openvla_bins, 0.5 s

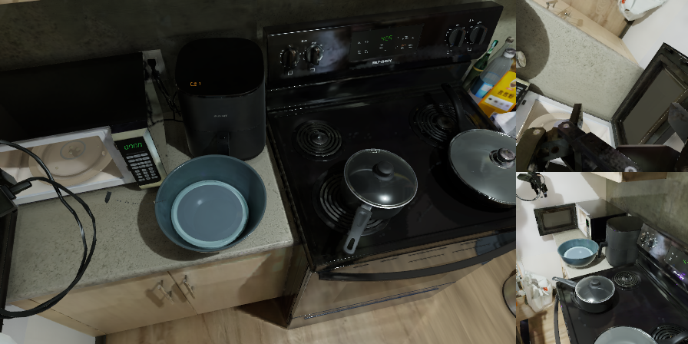R -423 82 503, -17 47 87, -73 54 -43, 88. Camera 887, 0 -58 -82

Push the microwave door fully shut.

72 156 123 131 111 102 255
